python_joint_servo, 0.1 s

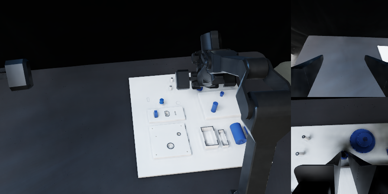R joints -5 113 75 -22 0 0, 469 -293 36, 49 -5 -87, -9 -100 0, 12. L joints 0 70 74 -44 0 0, 352 254 275, 76 1 -65, 2 -100 0, 86. Camera -117 -21 701, 64 -9 -76, -15 -99 -1
right.servo_j([-0.093, 1.972, 1.301, -0.380, 0.008, 0.001])
right.gripper.move(0.012)
left.servo_j([0.008, 1.216, 1.284, -0.769, -0.007, -0.008])
left.gripper.move(0.086)

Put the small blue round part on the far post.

right.servo_j([-0.093, 1.972, 1.304, -0.382, 0.008, 0.001])
right.gripper.move(0.008)
